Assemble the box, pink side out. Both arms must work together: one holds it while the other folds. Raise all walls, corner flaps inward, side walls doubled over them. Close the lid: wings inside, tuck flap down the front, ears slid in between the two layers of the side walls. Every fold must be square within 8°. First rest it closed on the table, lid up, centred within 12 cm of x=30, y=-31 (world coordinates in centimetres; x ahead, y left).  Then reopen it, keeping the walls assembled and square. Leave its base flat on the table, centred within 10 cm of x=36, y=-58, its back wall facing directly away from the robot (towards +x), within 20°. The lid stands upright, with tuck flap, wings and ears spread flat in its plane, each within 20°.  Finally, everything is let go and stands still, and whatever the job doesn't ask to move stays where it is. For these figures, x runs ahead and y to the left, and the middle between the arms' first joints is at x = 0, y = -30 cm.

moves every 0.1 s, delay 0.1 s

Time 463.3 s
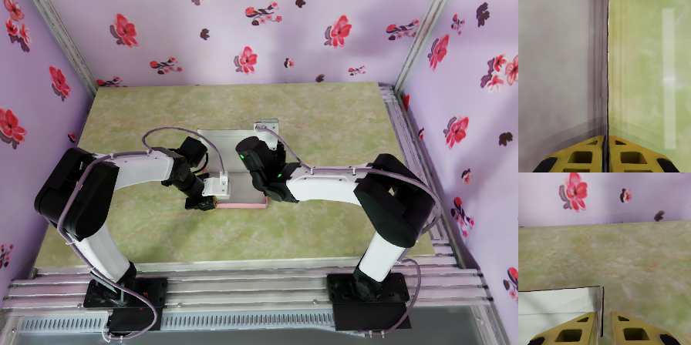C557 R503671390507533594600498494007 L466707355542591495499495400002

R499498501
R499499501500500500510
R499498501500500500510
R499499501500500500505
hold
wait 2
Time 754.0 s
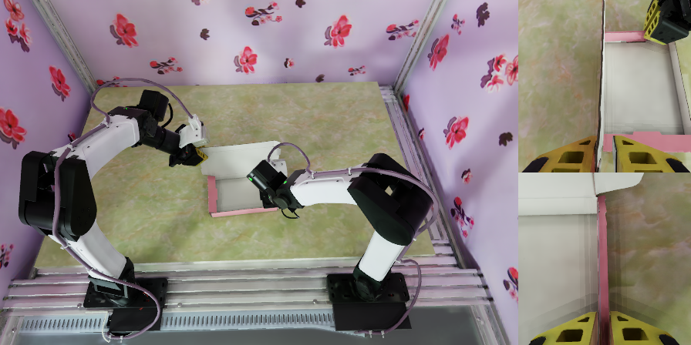C557 R510709365497585552600497509006 L462674376571570509510503401007

L496503504
L496503504
L496503504
L497503503
L498503503
L498503503
L498503502
L498503502
L498503502500499501512
L498502501500499501512
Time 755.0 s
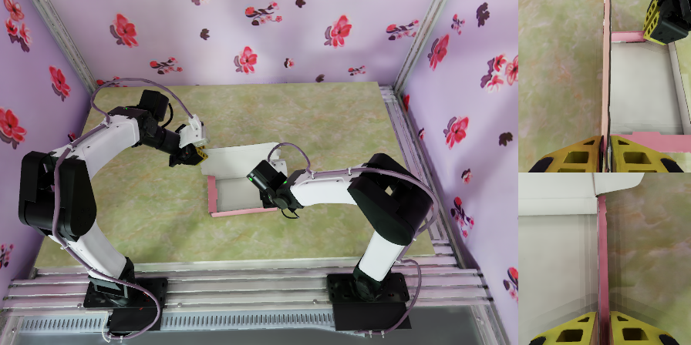C557 R510709365497585553600498509006 L462674376571570509510503401009

L499502501500500501507
L499501501
hold
hold
L500500501500500500517
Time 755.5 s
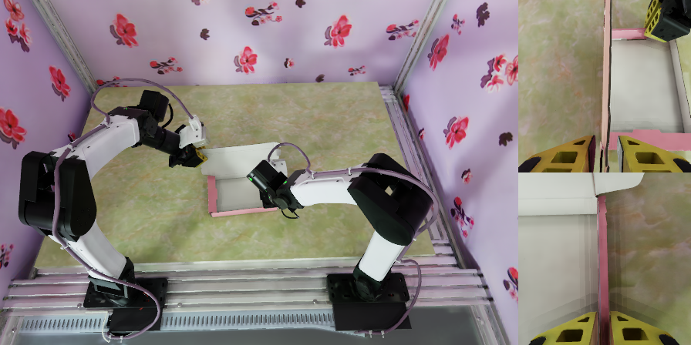C557 R509709365497585553600498509006 L462675376570571509510503401016

L500500501500500500517
L500500501500500500509
hold
hold
hold
L500500501500500500516
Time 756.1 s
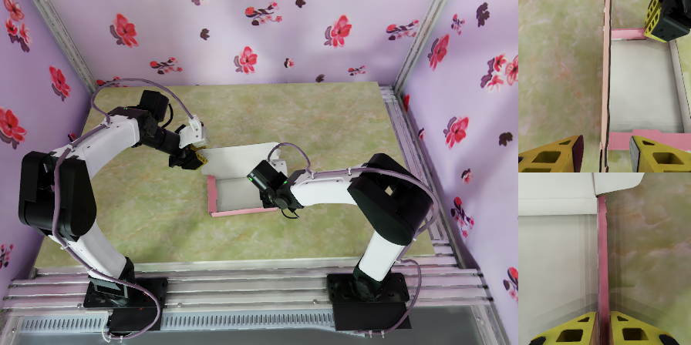C557 R509709365497585553600498509006 L462675376570571509510503401032

L500500501500500500516
L500500501500500500508
hold
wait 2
L500500501500500500507
L500500501500500500507
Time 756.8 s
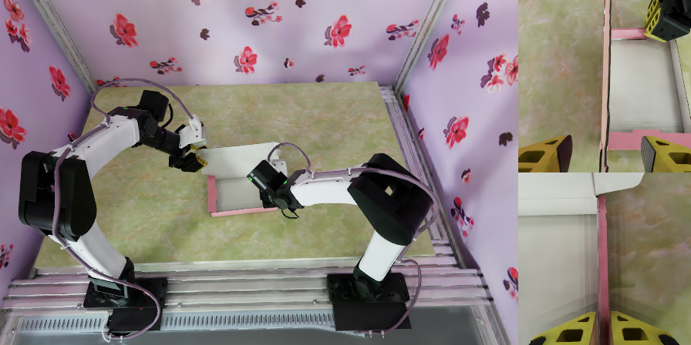C557 R509709365497585553600498509006 L462675376570571509510503401049

hold
hold
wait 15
R501501499499500500507
hold
hold
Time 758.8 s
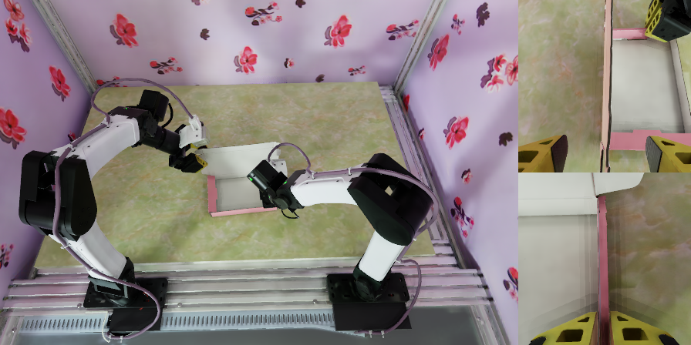C557 R509709365497585553600498509006 L462675377570571509510503401053

hold
hold
R501500499500501499514
hold
R501500499500501499496
R500498501500500500490
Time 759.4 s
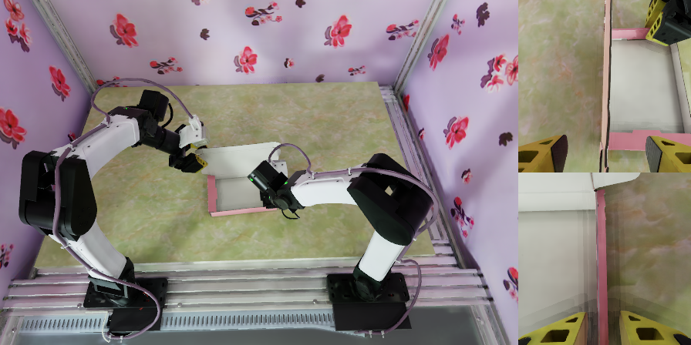C557 R510709364496585552600499509016 L462675377570571509510503401053

R500498501
hold
R500498501
R500498501
R500498501501500499505
R500498501501500499505
R500498501
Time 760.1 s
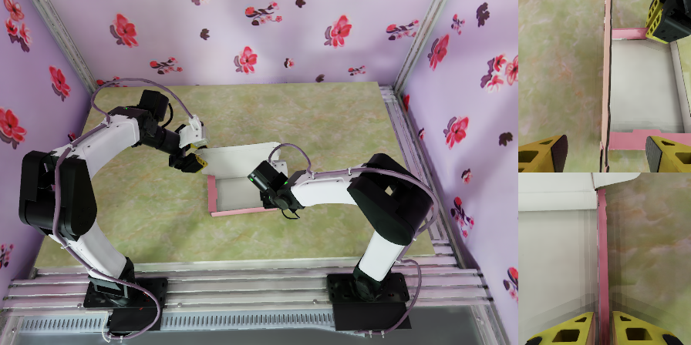C557 R510709364496585552600499509011 L462675377570571509510503401053

R500498501
R500498501
R499498501
R499498501501500500511
R500498502501500500511
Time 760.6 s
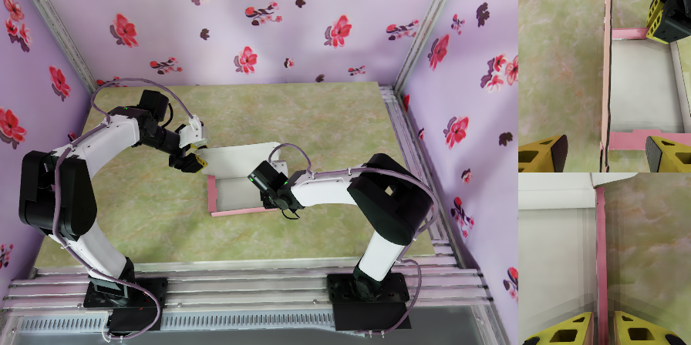C557 R510709364497586552600499509017 L462675377570571509510503401053

R500498502501501500506
R500498502
R500498502
R500498502
R499498501501500500513
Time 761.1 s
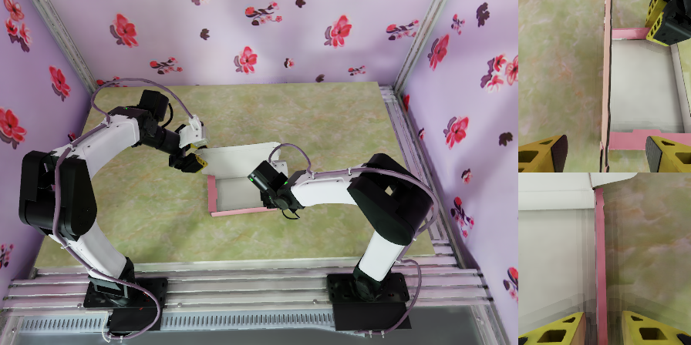C557 R510709364497585552600498509022 L462675377570571509510503401053

R499499501500500500513
R500499501500500500507
hold
hold
hold
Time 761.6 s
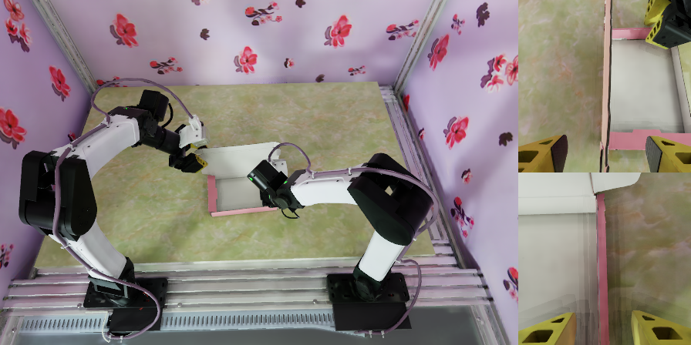C557 R510709365497585552600498508034 L462675377570571509510503401053

R500501499500500500506
R500500499500500500506
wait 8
R501498499 L498498499
R501496499 L495497499
R501491497 L488493498
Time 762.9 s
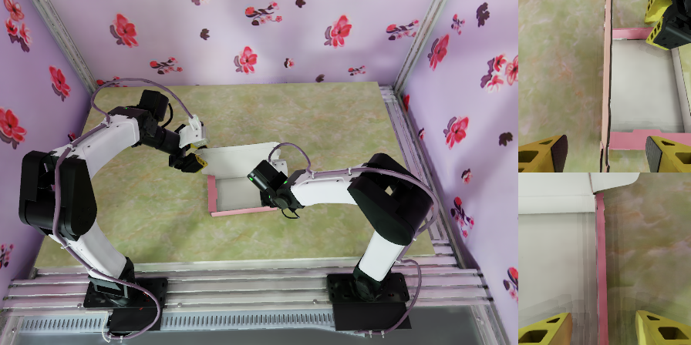C557 R510709365497585552600498508040 L462675377570571510511503401053

R500485497 L483490496
R499479497 L479487494
R497473497 L479484491
R496472496 L479481489500503498500
R498474495 L481479487500503497500
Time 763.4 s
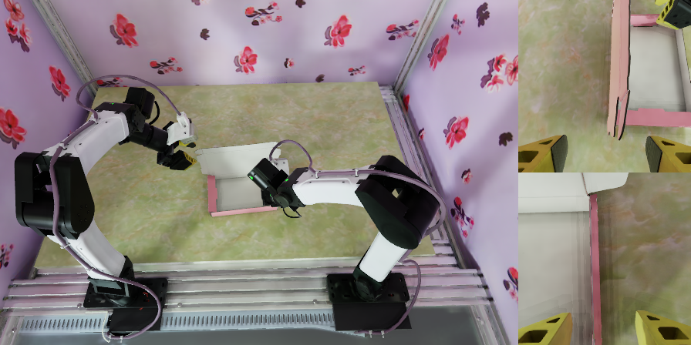C557 R511705363499586552600497508040 L453673378568572511513503401053

R501475495501497501505 L484481483500501497500
R504475495501494501505 L488483479499498497500
R509474496502487502500 L494488472498492498500
R513474497503481503500 L498493467497486500500
R517479495502475503500 L500502463494481501500
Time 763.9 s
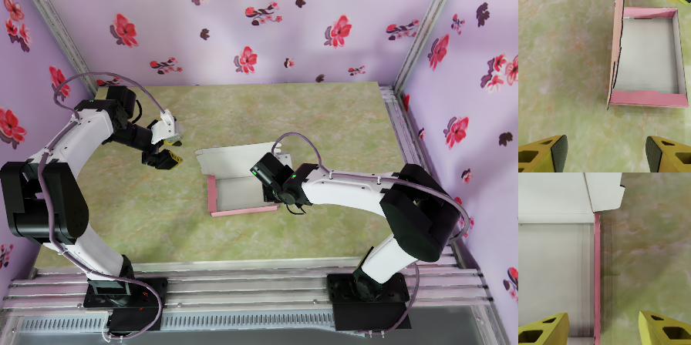C557 R512696363495584554599499512044 L446669374567573514518503402053

R518484493501471502500 L500506469495477503500
R513485493501467502505 L501509474495474504500
R509484492502465503505 L500510477495471505500
R506485493502462503500 L501509482495467506500
R503487493502461503500 L503510486495463507500
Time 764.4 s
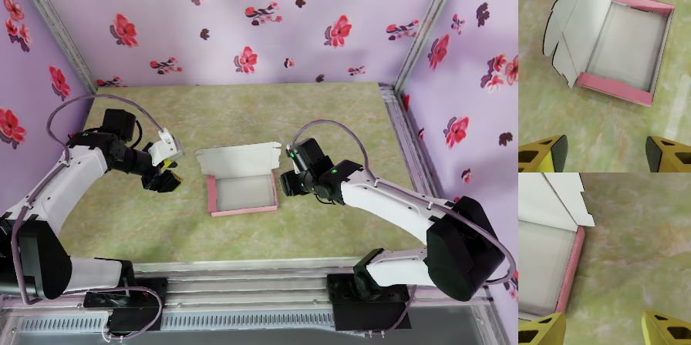C557 R524687364480581555593499536048 L446671360558577524542496409053

R498489498502458504500 L505511490494457507500
R492488503503456505500 L505512493494452508500
R486483509505454507505 L503512497495448508500
R482480514506454508505 L501511498496445509500
R482482514506453509500 L499511499497444509500
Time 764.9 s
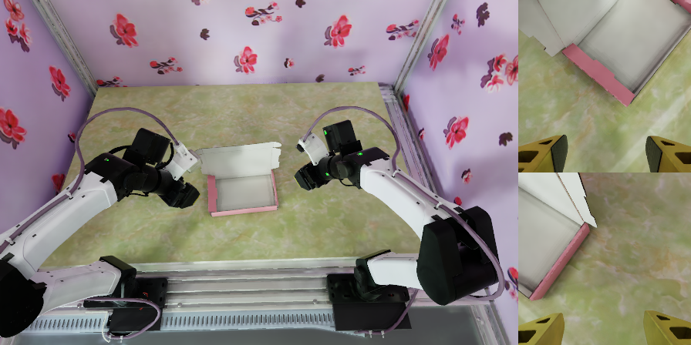C557 R530683370459581542571499571053 L455675350534587535578495438053

R484482512506454509500 L498511499496443510500
R486482511506454510500 L498507500498445509500
R487482509506455510500 L499504500500448509500
R488483507505456511505 L498506501501453508500
R489484505504457511505 L499508501501459508500
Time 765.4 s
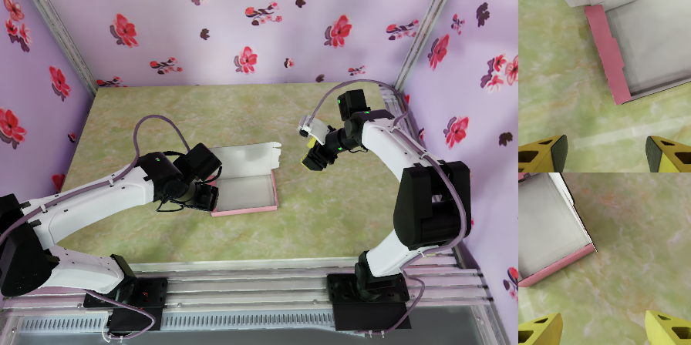C557 R531678381443578526536496593054 L460681348504594535599501484053

R487486501502461511500 L500510502501463508500
R486488498501465512500 L502510501501467508500
R481491490499474511500 L502510502502472507500
R477494488497482511500 L500509502502476507500
R473496486496489511500 L495508503503483506500
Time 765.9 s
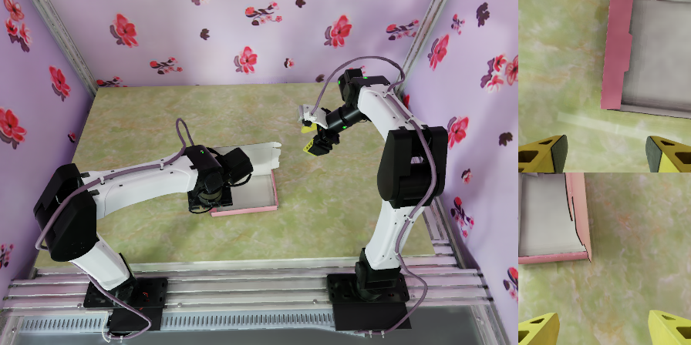C557 R530675388435576506498490600057 L466688350485595527596509525053

R470497490496493510500 L493508504503488506500
R467499491495495510500 L491508505503493505500
R467501493496497510500 L491508507504496505500
R468502496496498510500 L492509509504498504500
R468504496496499510500 L492511511505498504500
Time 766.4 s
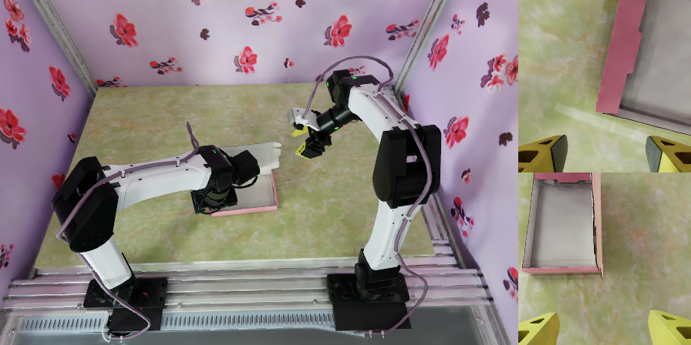C557 R523675385434576501492491599057 L466691350481595524594511532053

R468505496496499509500 L492513512504498504500
R468506495496500509500 L491514511504499505500
R469505495496500509500 L491513509504500505500
R471505496496500508500 L490511507504500505500
R476502497497499508500 L489508504504500505500
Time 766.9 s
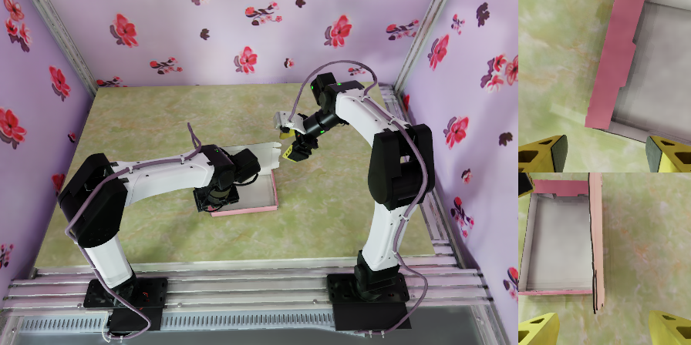C557 R514677384433575500492492599057 L467694353481595524593509535053

R480502497497499507500 L488507503503500505500
R485503497497499507500 L488506503503500506500
R488503496497499507500 L488505503503500506500
R490503496497499506500 L488505502503501506500
R490503495497498506500 L488505502503501506500
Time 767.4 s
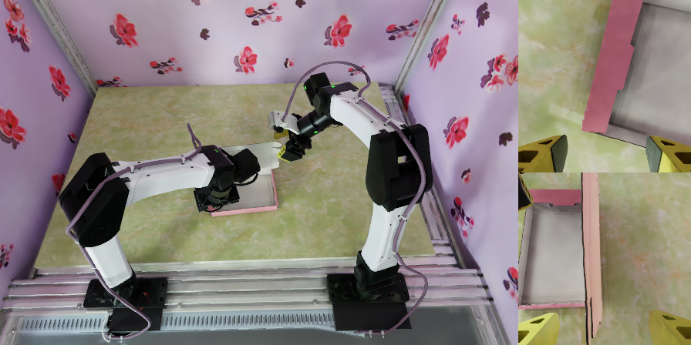C557 R511677384433574501493492599057 L467695354481595525593509535053

R490502495497498506500 L490504502503501505500
R491502495497498506500 L494501502502500503500
R491501495497498506500 L497500502
R493500496497498506500
R494499498498499505500
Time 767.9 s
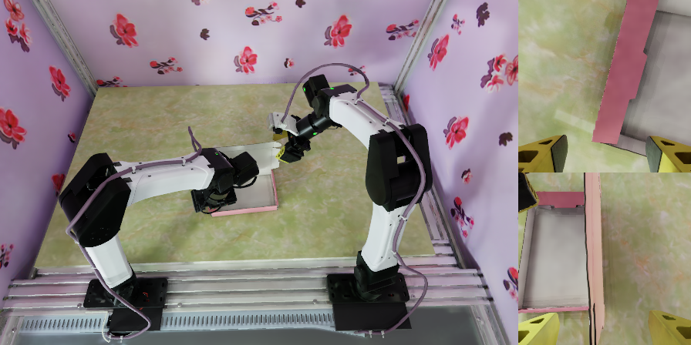C557 R509678384431572500493493599057 L465696354477594527593512535053

R496501498498499503500
R498502499
hold
hold
hold
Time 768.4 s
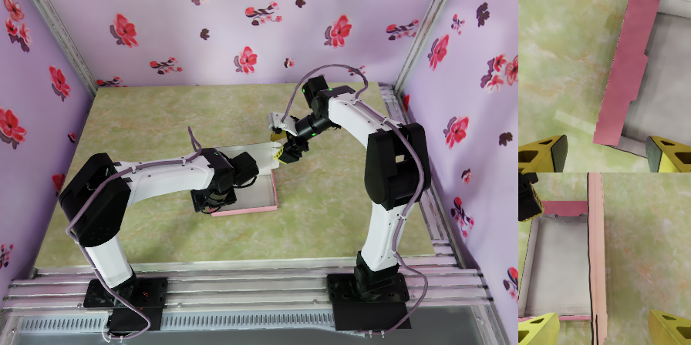C557 R508678383428570498492495600057 L464696354477593528593512535053

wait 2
L500501499500500500505
L500502499500500500505
R501499500500500499485 L499505499
R501499500500500499485 L499507500
R501499500501500500479 L499509501
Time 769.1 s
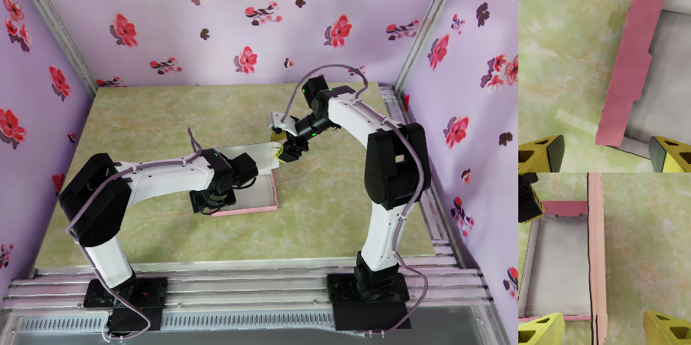C557 R508678383428570498492495600047 L464697354477593527593513535058

R500499501501500500487 L499510502
R500499501501500500480 L500511502
R501499501501500500486 L501511502
R501499501501500500484 L502512502
R501499501501500500491 L502512502
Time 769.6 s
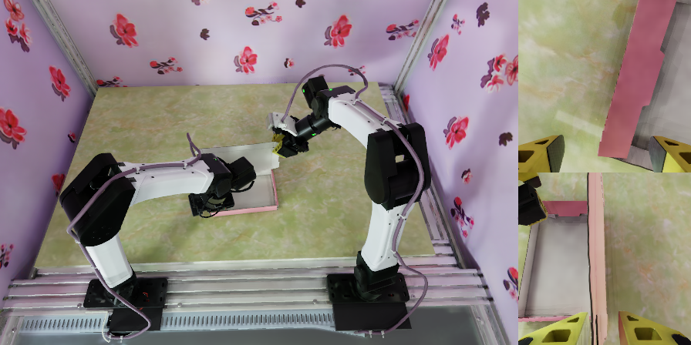C557 R508678383428570498492495600012 L462701354476593527593513535058

R500499500500500500489 L502512502
R500499500500500500494 L502511502
L502509502
L502508502
L500506501
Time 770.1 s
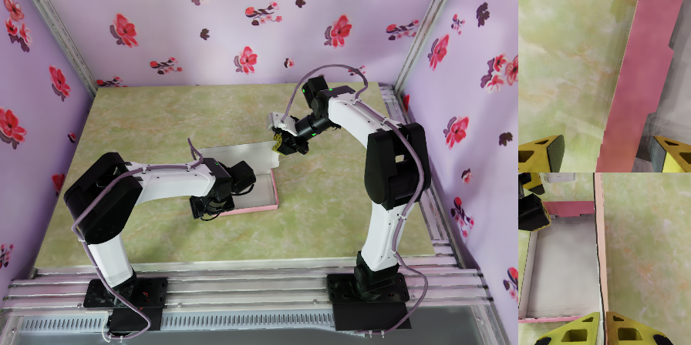C557 R508678383428570498492495600001 L462705354477593527593513535058

L498504501
L496502501
L495501501
L495499501
L496497501
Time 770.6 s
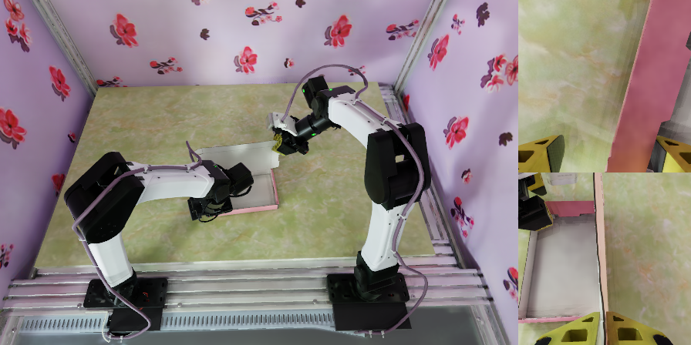C557 R508678383428570498492495600001 L460707353476593526593514535058

L497495502
L497493501
L496493501
L495493500
L495492500
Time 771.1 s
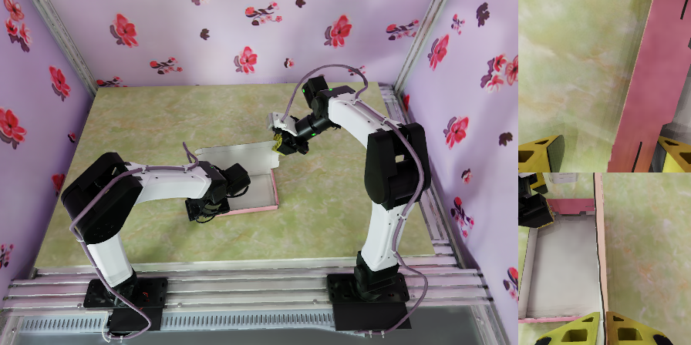C557 R508678383428570498492495600001 L458708353476593526593514535058

L495492500
L496492501
L498491501
L499492501
L500492501
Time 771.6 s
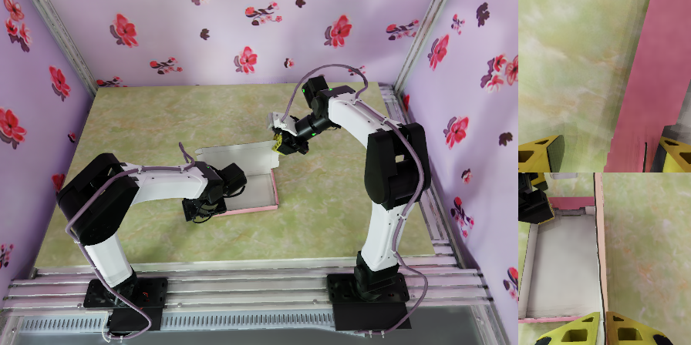C557 R508678383428570498492494600001 L456708353475593526592515535058

L501492501
L501492502
L501492502
L502492502
L501495501
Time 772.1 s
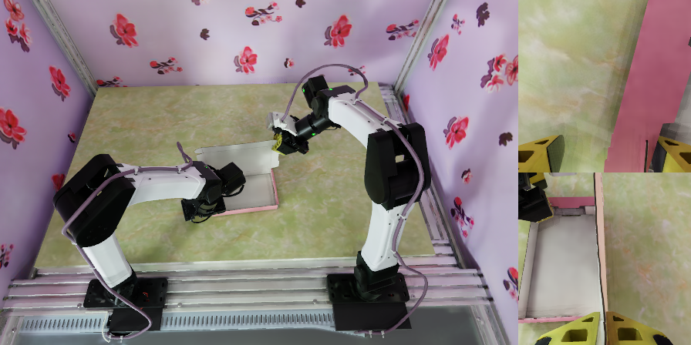C557 R508678384428570499492494600001 L456706353477593527593513535058

L501498500
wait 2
L501500500
L502499501
L505499502500499500500
L508499504
L511499505
L513499506
L510501505500500501500
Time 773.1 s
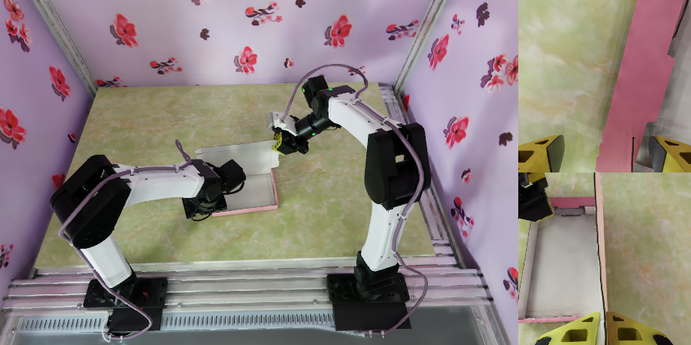C557 R508678384428570499492494600001 L458704355479593529593510535058

L507504504501501501500
L505504504503503501505
L505504506505505500505
L505505508507507499500
L505505508508509498500
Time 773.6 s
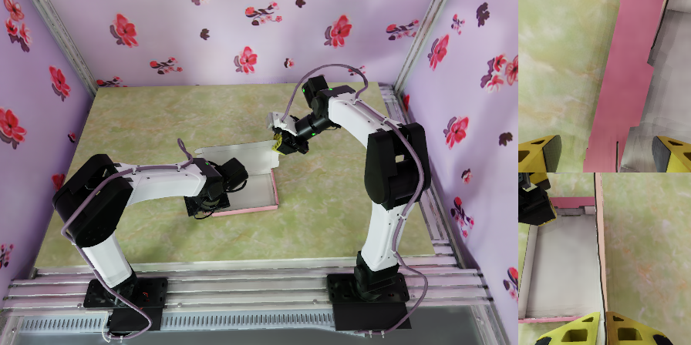C557 R508678384428570499492494600001 L459705356479593532594510533062

L507501510510509497500
L510497512511509495500
L511496513511509495500
L510497513511510495500
L510498513511510496500
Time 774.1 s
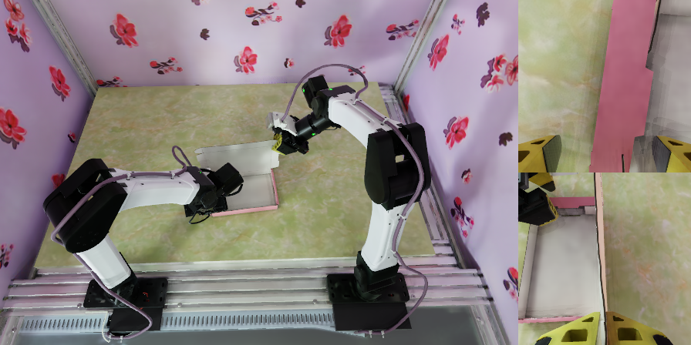C557 R508678384428570499492494600001 L458706357484590540597506525062

L510498513511509496500
L511496514511508495500
L511496513510507495500
L510495512509506496500
L510495510507504496500
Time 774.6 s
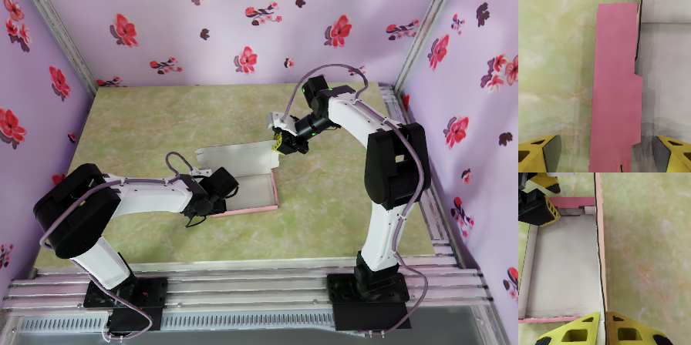C557 R508678384428570499492494600001 L459707359490587548599503516062

L509496509506502497500
L508496507505501497500
L507496506504501497500
L505497505503501498500
L503498503
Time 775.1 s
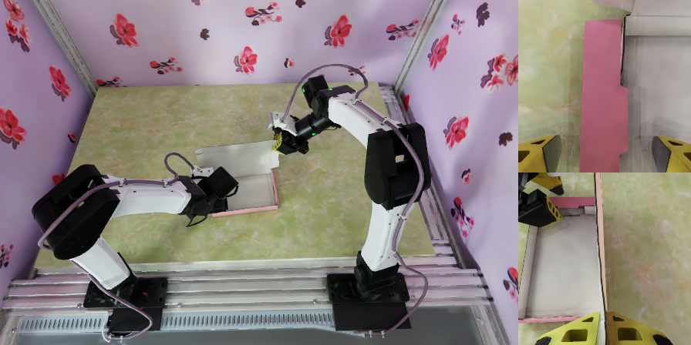C557 R508678384428570499492494600001 L460706361493585552599500514062

L502499501
hold
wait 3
L501501499
L503501500500500500495
L504502500500499500495
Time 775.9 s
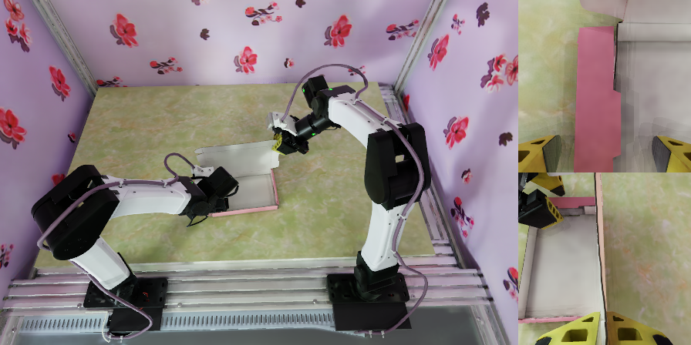C557 R508678384428570499492494600001 L461706361494585553599499513061

L505502500500499500492
L505502501500499500495
L505501502499498500495
L505501502
L505499503
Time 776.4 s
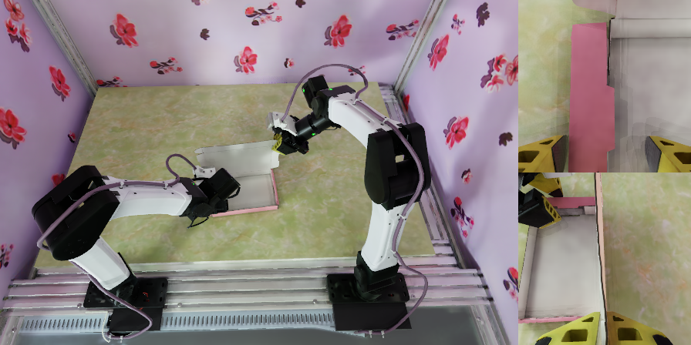C557 R508678384428570499492494600001 L462706360495584554599499511052

L506498503
L505498503499498500495
L504499502499498501495
L503500501
L503500501
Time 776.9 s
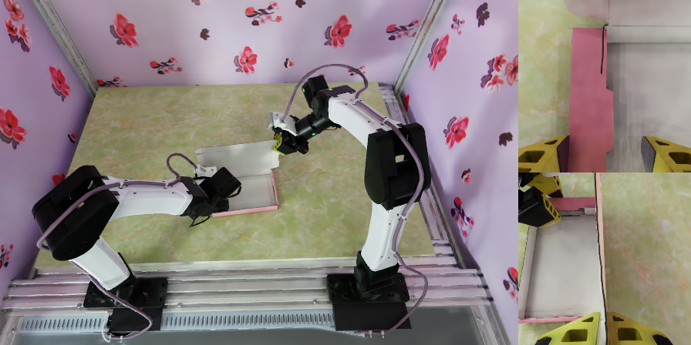C557 R508678384428570499492494600001 L463704361495584555599498512047

L502501501
L502501501
L502501501
L501502501
L499504500
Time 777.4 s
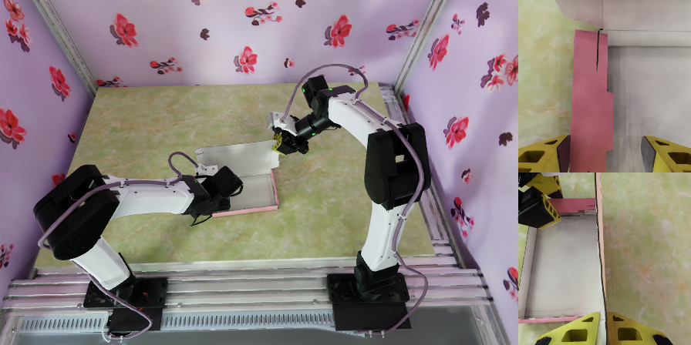C557 R508678384428570499492494600001 L464704362495584554599497513047

L498503499
L499502499
hold
hold
hold
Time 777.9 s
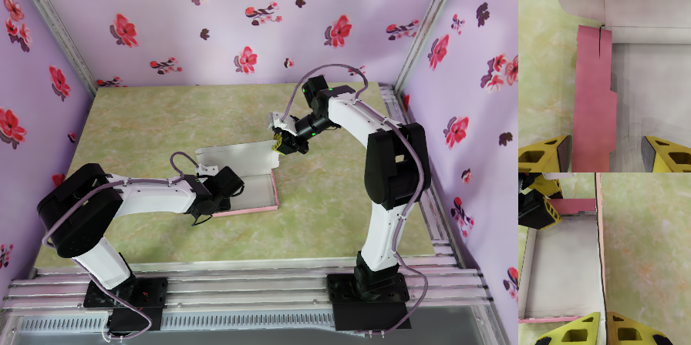C557 R508678384428570499492494600001 L464705361494584553599499514047

L501499501
hold
L501498500500501500493
L501498499500501500493
L501498498500500500490
L501497498500500500493
L501497499500500500489
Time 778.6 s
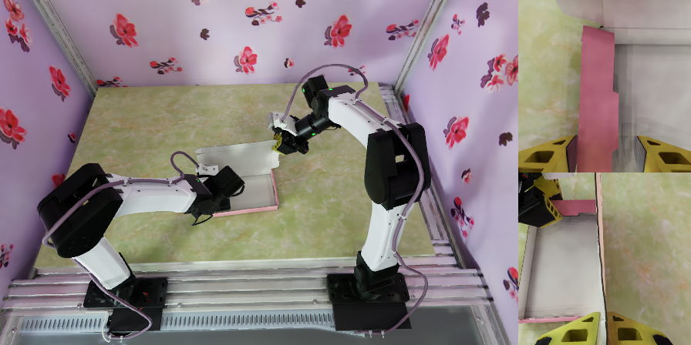C557 R508678384428570499492494600001 L464704361494584553599499513037

L500497500500500500492
L500497500500500500491
L500497500500500500494
L500498500500500499495
hold
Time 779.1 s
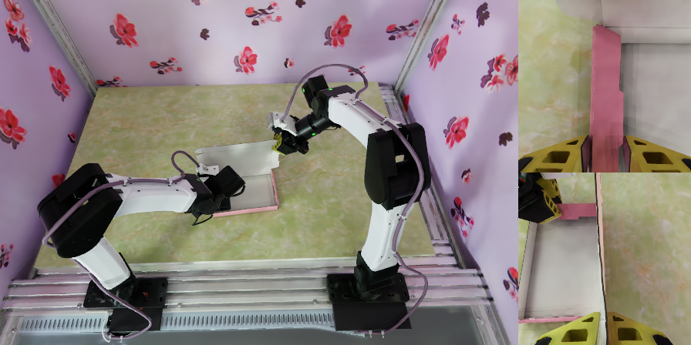C557 R508678384428570499492494600001 L464704361493585553599499513023

L499499500
L498500500
L497501499500500499494
L496502499500501500494
L496503498500501500494
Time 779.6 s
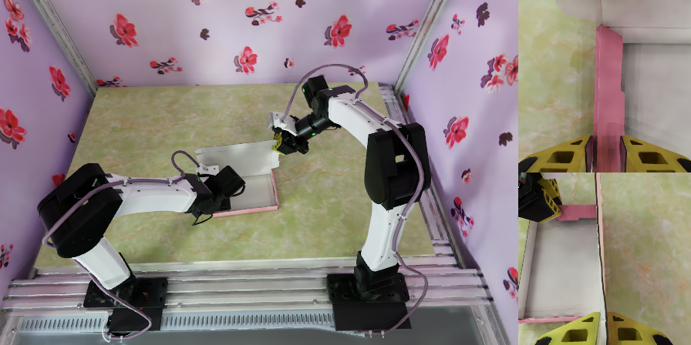C557 R508678384428570499492494600001 L464704361493585553599499513018

L496504498
L496505498
L496506498
L496506498
L496506498
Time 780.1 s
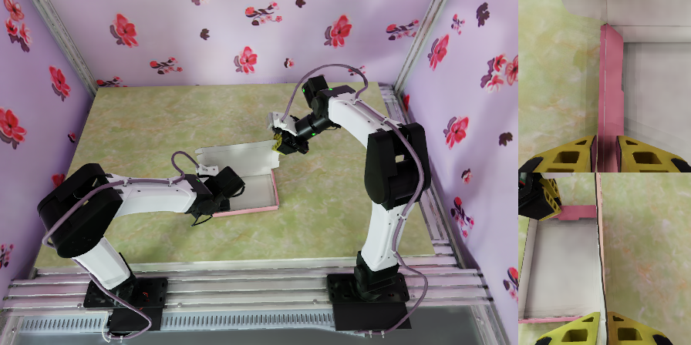C557 R508678384428570499492494600001 L463705361493585553599500514014

L496505499
L496505499
L496504499
L496504499
L496504499
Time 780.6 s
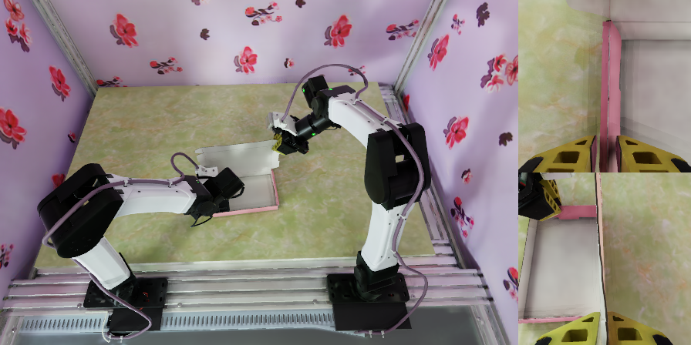C557 R508678384428570499492494600001 L463705360493585553599500514014

L497503500
L498501500
hold
hold
hold
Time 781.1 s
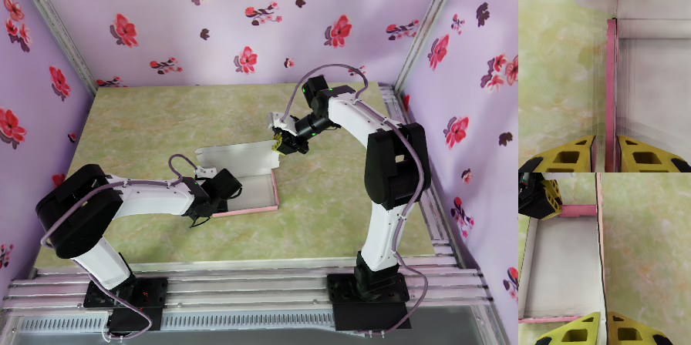C557 R508678384428570499492494600001 L462706361493584553599500513014

hold
L502501499
L501501499
R501500500500500500514
R500500500500500500506
hold
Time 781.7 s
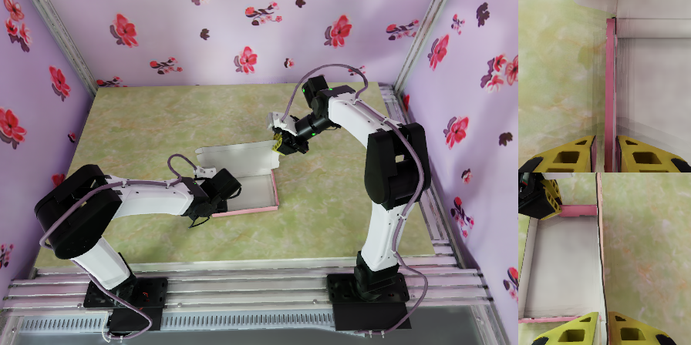C557 R508678384428570499492494600009 L462706360494585553599500513014

hold
hold
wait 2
R500500500500500500505
R500500500500500500505
hold
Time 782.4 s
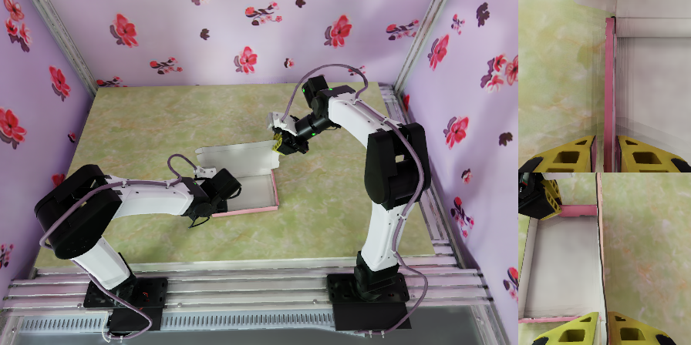C557 R508678384428570499492494600005 L462706360494585553599499512014

hold
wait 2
R500500500500500500505
R501500500500500500505
hold
hold
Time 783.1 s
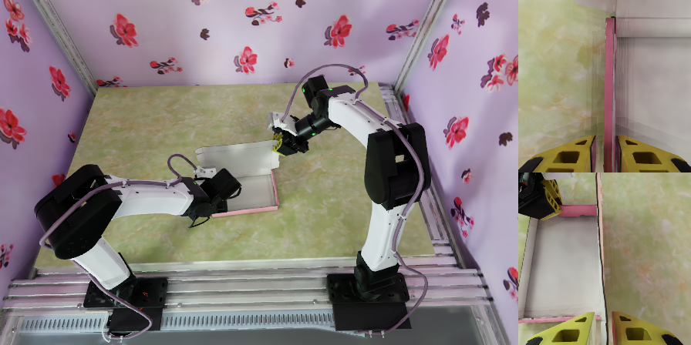C557 R508678384428570499492494600009 L462706360494585553599499512014

hold
hold
R500500500500500500506 L500500500500500500495
R500500500500500500506 L500500500500500500495
hold
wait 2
